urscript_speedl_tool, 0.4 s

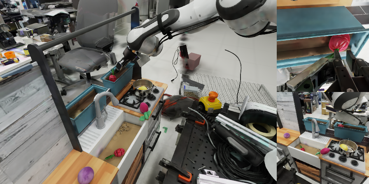R -124 489 859, -58 81 7, -36 -18 -92, 19. Camera 695, 0 60 80, 100 0 0

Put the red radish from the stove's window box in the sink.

speedl(in_tool([0.014, 0.004, 0.011, 0.01, 0.01, 0.00]), a=5)
rq_move(204)
